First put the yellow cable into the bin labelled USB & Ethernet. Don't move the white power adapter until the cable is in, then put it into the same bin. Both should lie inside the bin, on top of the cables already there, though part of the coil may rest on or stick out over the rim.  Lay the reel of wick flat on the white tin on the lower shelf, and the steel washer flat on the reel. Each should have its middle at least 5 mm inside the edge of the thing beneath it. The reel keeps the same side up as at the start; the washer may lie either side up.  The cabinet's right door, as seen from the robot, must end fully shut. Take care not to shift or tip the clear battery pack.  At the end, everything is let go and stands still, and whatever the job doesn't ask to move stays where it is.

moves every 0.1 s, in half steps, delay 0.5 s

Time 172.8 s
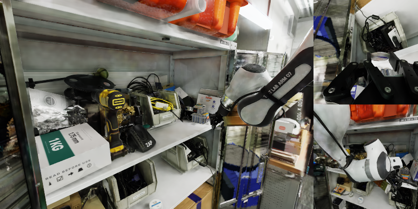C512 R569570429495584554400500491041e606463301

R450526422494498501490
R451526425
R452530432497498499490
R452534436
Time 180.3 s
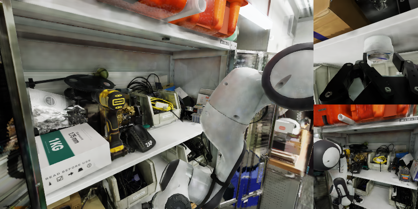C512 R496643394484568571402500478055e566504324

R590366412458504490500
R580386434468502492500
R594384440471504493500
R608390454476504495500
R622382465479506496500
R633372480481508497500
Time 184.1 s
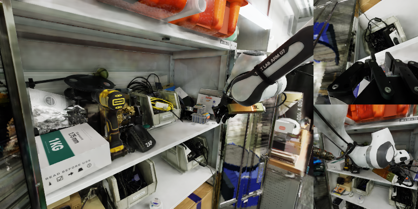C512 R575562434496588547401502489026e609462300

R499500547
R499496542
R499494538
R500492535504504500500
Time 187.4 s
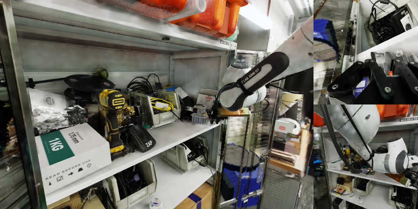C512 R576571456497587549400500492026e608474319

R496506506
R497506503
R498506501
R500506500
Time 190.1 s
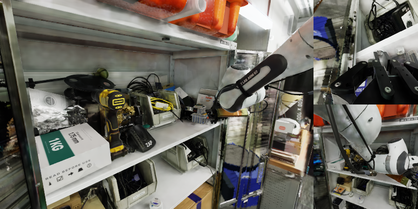C512 R575571458496586550400500492015e607475321

R509460500
R510460502
R510460502
R510460502
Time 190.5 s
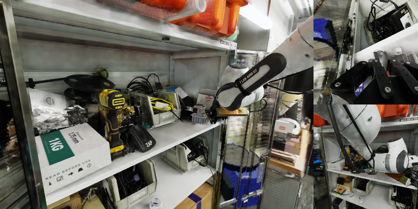C512 R574571457497587549400501492015e607475320

R509464500
R507474497
R504488494
R499500494
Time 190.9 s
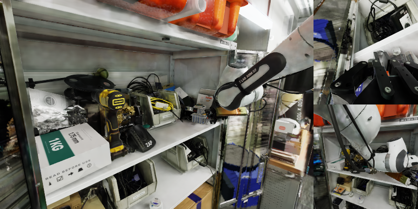C512 R574570457497588548400501492015e607475320

R499506494
R499508494
R500508496
R501504497
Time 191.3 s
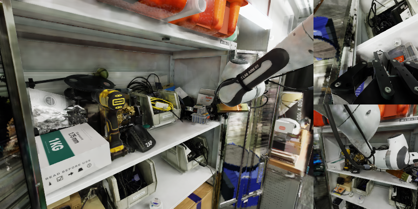C512 R575565458497586550400501493015e608474319

hold
hold
hold
hold
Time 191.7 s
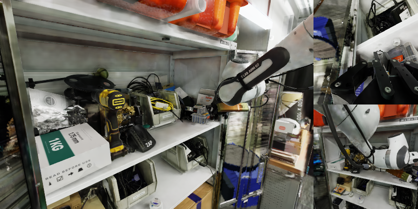C512 R575565457496587549400500492015e608473319

R500496471505500502500
R502496442508500503500
R505496414510500502500
R508494424509500500500
R508496415508500499500
R506496412508502499500
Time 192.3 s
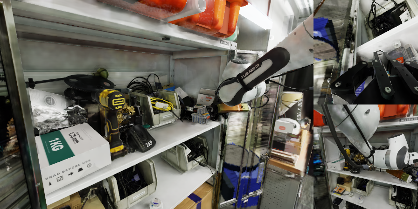C512 R575566457496587549400500492015e608472317

R502500403508502499500
R499500424506502499500
R484506424504500500500
R469510426500500500500
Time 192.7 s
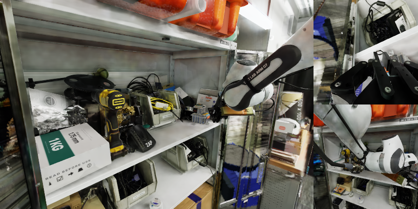C512 R575566448494585552400499490015e609469312

R459518422498498501500
R466512443
R462514445500498500500
R458518444497500499500
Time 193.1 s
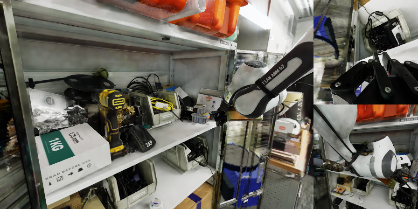C512 R575567435494584554401500490015e609463303

R448524438495498498500
R460516454
R457518453496500500500
R456522450495500498500
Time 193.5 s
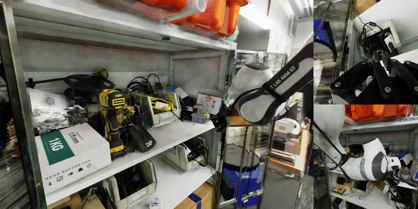C512 R569570424494585551401500488015e608461299

R445528441495500498500
R458520455
R456524456497500497500
R453528458
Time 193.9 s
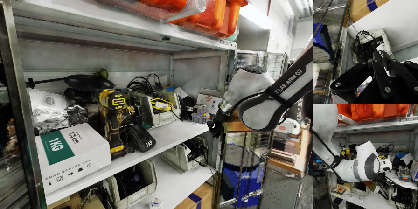C512 R563574417492587549401499486015e607461296

R444536453497500497500
R456528465
R452536471
R447544474
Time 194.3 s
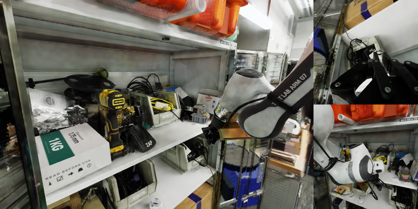C512 R555579408491588546401499484015e605460295

R439556471498502496500
R451546483
R448550491501500497500
R444552497
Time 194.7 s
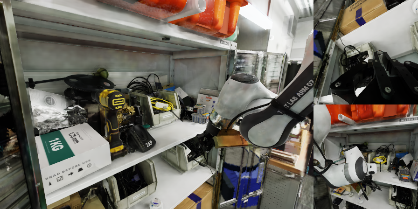C512 R548583400491589544402499483015e604461295

R433560497e438534543
R443550506e445530538
R435554507506500499500
R430558510509500500500
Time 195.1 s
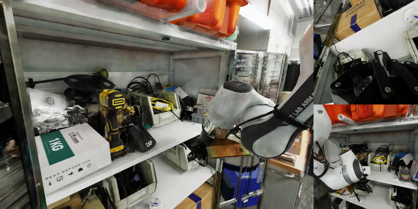C512 R541589394491590543402499482015e601462297

R424566506509500500500
R437556511507500501500
R432560511507498501500
R431562511507498501500
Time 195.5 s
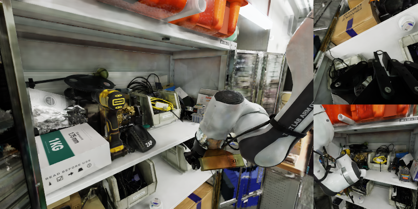C512 R534596389492590543402500481015e596464300

R423568508507498501500
R435556512507498501500
R433560512509498500500
R430564514512498501500
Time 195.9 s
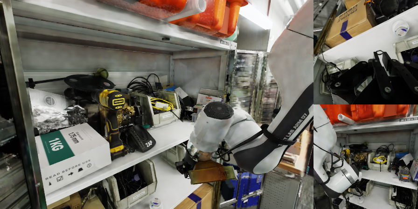C512 R527603386491589544402500481015e590468303

R422572511512500501500
R437558515511500500500
R438562532513500499500
R440562547515500500500
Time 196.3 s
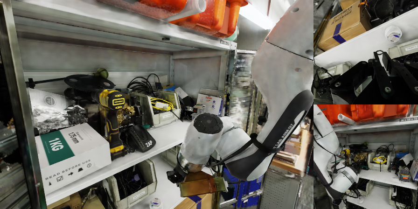C512 R518611382490589544402499479015e582473307

R439564556516500502500
R449554552514500502500
R456550553513500501500
R460542553515498500500
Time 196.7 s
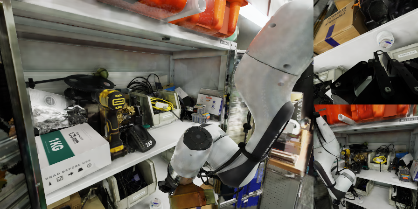C512 R510618380489588546402499479015e575479309

R465536553515498500500
R467532548513498501500
R469530544513500501500
R471528539513500501500
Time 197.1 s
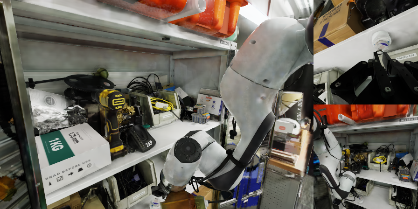C512 R504625384489587549402499479015e570485312

R473526538513500501500
R474524536512498501500
R474524536511498500500
R477520532511498500500
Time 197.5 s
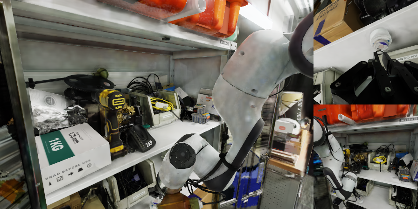C512 R502628387488585551402499479015e567489314

R480518529511498500500
R484516523509498500500
R486512522509500500500
R487512519508500499500
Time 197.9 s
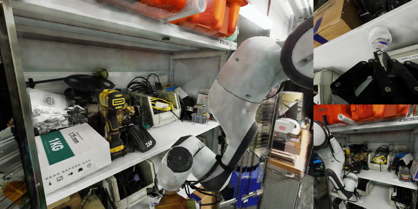C512 R500630390488584553402499479015e565492315

R487510519508498499500
R488510516506498499500
R490510511
R494506507
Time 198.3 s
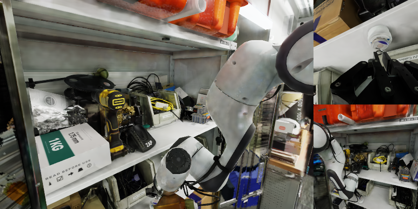C512 R499631391488584553402499479015e565494316

R500502504
hold
R502496499
R503496497
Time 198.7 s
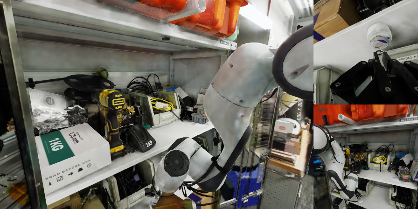C512 R498632393488582555402500478015e563495315

R503496497
R503496497
R503496497
R503496497
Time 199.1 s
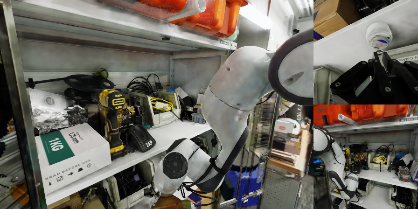C512 R497633394488582556402500478015e562497316

R503496497
R503496497
R497508503
R495516509
R490522513
R488528516
R487530519
R488534518
R490536517
R491536515
R490534513
R492526510500502500512
R492520510499502503512
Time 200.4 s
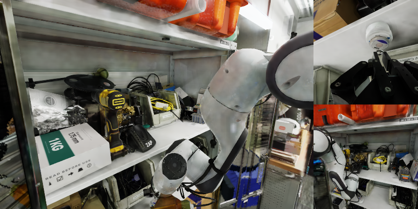C512 R497635395488582556402500478015e562498316

R493516510499502503511
R493514510
R493514510
R494514507
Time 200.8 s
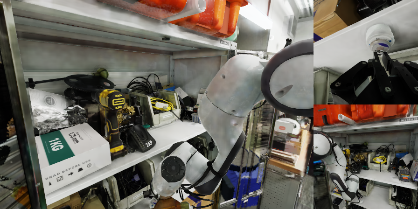C512 R497637396488582556402501478015e561501317

R495512504
R496506500
hold
hold
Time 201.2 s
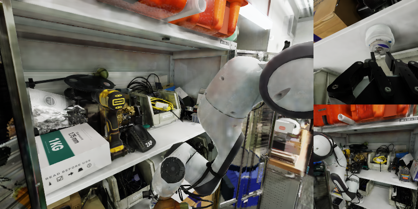C512 R496638396488582556402500479027e560502318

hold
hold
hold
hold
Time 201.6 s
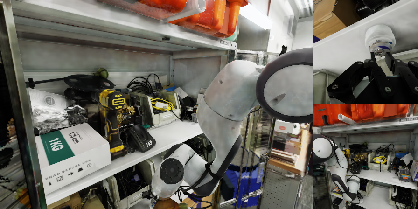C512 R496640397488582556402500479027e560503318

R508476483
R514452467
R532420440497500497500
R554394415495500498500
R577370408491500495500
R569394425493500494500
R583390430490500493500
R594386447488502492490
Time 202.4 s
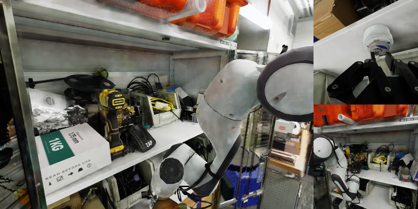C512 R495637395487582556402499479027e562499317

R606374459483502492490
R617362474480502494485
R594394475485500496494
R594396475485500496495
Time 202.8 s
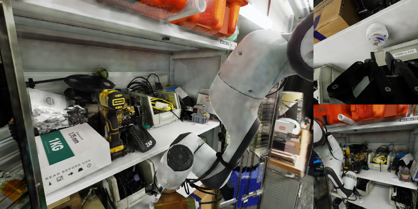C512 R501623387487583553402498479027e569486312

R597398476485500496495
R605388484484500494495
R617380496488500492493
R625378501490500492500
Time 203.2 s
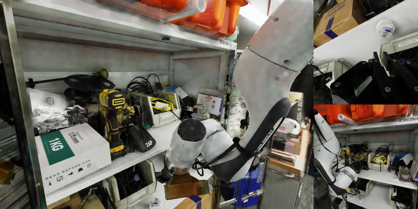C512 R512607387490588547402499481009e580474306

R626384507492500493500
R626392512495500494500
R623398519
R621404525498500496500
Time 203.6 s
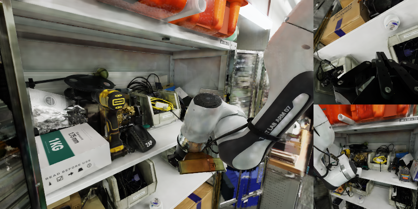C512 R523592389491591541402498483005e593465299

R618406528
R617408531499502498498
R614410534
R609408539
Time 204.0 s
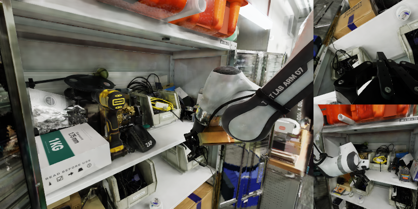C512 R540575396492591540401499484002e603459289

R605404543499500498498
R600402547
R596400547502500499498
R594398548503502501498
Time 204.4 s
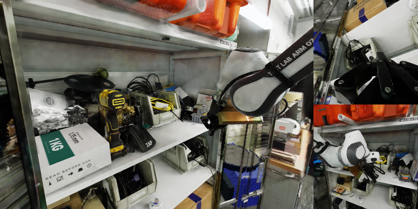C512 R555563403493591541401499485002e608457283

R591396547503502501498
R588394546504502500498
R584392546505502502498
R582390546507502501498
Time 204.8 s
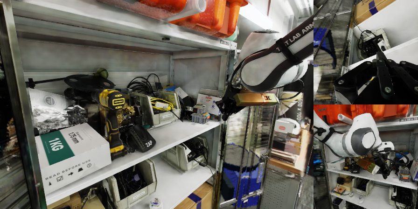C512 R571549412495590543401500487002e613456279

R580388545508500503498
R578386546510500502498
R576384547512502503498
R573384546512502503498
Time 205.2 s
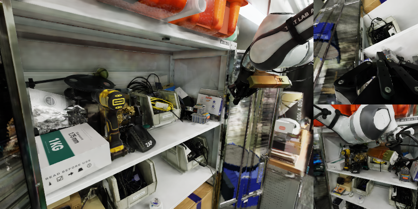C512 R585533421496588547401501490002e615455277

R572384549512502503498
R573386551512502501498
R574388557513502501498
R574392563513502501498
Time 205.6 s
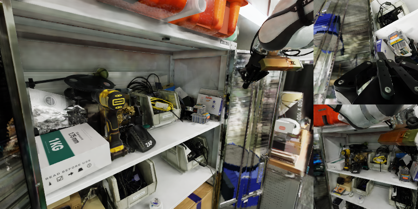C512 R598516430496584554400501492002e617455277

R578398570512502501498
R582402575512502501498
R585406582513502499498
R588410588513502499498
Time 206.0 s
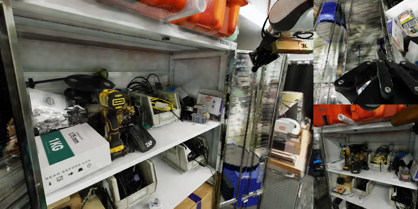C512 R611495437497578563400500495002e618456278

R589412591513502499498
R591414595513502499498
R563440572507500497498
R534466551
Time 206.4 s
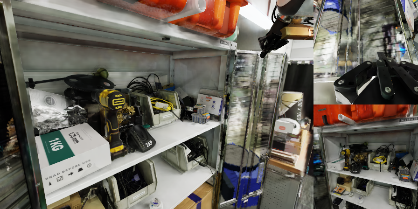C512 R622481445498572569400499497002e618457283

R508484532
R495492518
R497494508
R499494503
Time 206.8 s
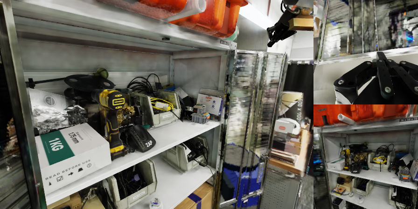C512 R638466457499566575400499500002e617460294

R501496502
hold
hold
hold
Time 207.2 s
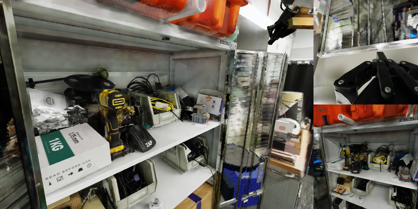C512 R639465460500566575400500500002e616462300

hold
hold
hold
hold
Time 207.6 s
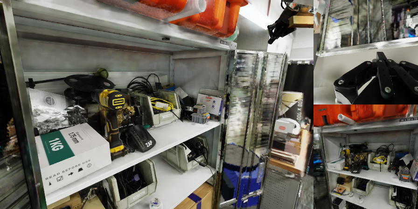C512 R639464461499566575400500499002e616462301

R487502525
R475506553
R472506565
R471512581
R473514591
R480512581
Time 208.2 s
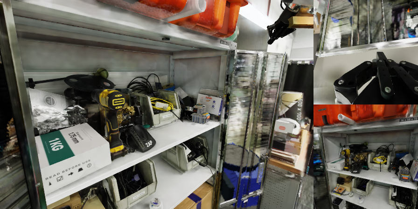C512 R639465461499566575400500499002e616463303

R483524575503506501498
R486536567503506503498
R494542546502506504498
R502540530503506503498
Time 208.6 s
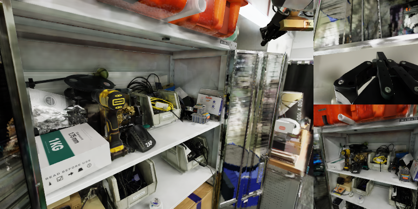C512 R633467470498567574400501497002e614468311

R514522507502504504498
R522506490
R533502466495500504498
R541504444489498505498
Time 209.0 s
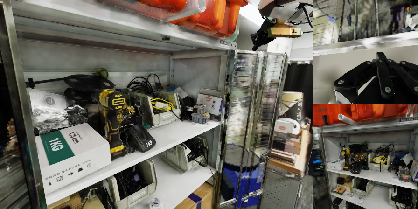C512 R630472478499567574400502497002e613474320

R545508419482496504498
R547516395475492503498
R543522391473492503499
R538530380469490503499
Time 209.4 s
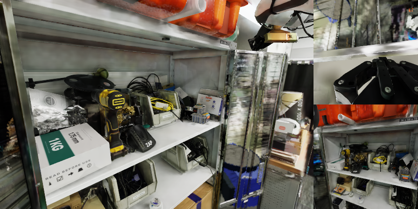C512 R630476481500568574400502498002e613476322

R535536373468490501498
R529538375468490501498
R520540373469488499498
R508542371468484497498
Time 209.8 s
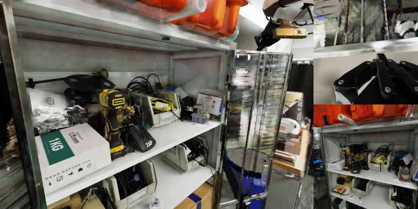C512 R636473475498570571400502496002e615473319

R503542374469484494498
R492544374469484494498
R485544373469484494498
R478546372469482494498
